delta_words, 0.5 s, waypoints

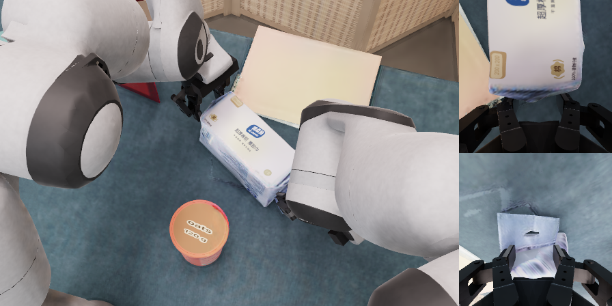R 126 943 317, -34 86 36, -73 0 -69, 50. L -43 941 495, 18 96 -19, -73 0 -68, 50. Camera 1005, 0 92 38, 100 0 0

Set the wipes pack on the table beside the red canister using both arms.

R left 8 up 6 away 9 tipaway 0 L right 7 up 9 near 11 ccw 1 tipright 1 open 1
